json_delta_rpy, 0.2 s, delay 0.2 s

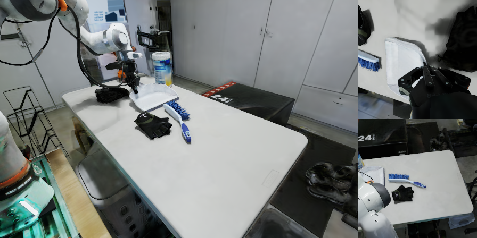R 579 249 46, -2 -25 -97, -11 96 -25, 6. Camera 143 -598 437, 56 63 -54, 73 -68 -4

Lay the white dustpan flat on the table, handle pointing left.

{"arm": {"position": {"x": -0.2, "y": 0.4, "z": 0.1}, "grip": 0.00}}
